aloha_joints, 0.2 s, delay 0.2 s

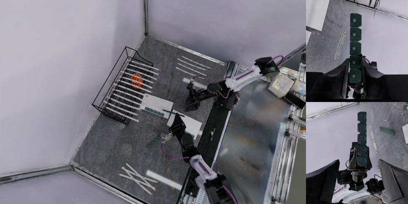R joints 42 63 16 34 1 100, 236 -45 181, 73 64 -22, -28 -2 -96, 80. L joints -43 77 20 43 -3 -100, 262 24 162, 74 -63 -25, 30 -3 95, 23. Camera 305 291 1142, 12 -28 -95, -91 -42 1
[-0.750, 1.341, 0.345, 0.747, -0.044, -1.745, 0.28, 0.739, 1.092, 0.278, 0.586, 0.026, 1.742, 0.99]

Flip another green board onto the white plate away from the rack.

[-0.750, 1.339, 0.357, 0.768, -0.043, -1.746, 0.00, 0.740, 1.096, 0.279, 0.592, 0.024, 1.740, 1.00]
